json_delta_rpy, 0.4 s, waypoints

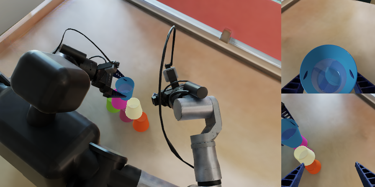R 413 -170 324, 41 62 -67, 83 -55 0, 90. L 368 -7 246, 40 -74 -54, -88 -47 0, 73. Camera -126 -432 1300, 42 29 -86, 57 -82 0

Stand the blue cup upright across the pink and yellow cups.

{"left": {"position": {"x": -1.0, "y": -0.5, "z": -12.0}, "rotation": {"roll": -0.1, "pitch": 0.1, "yaw": 0.1}, "grip": 0.65}}
